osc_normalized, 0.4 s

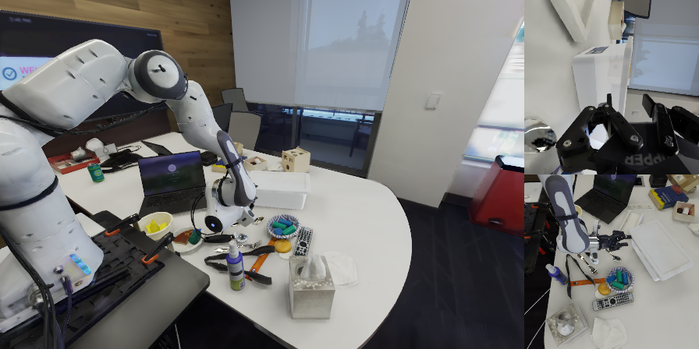R 647 -145 124, 96 17 -20, 19 7 98, 55. Camera -55 -627 654, 75 47 -46, 52 -85 -2

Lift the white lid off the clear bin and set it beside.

[0.073, 0.018, -0.017, 0.000, 0.000, 0.000, -0.27]
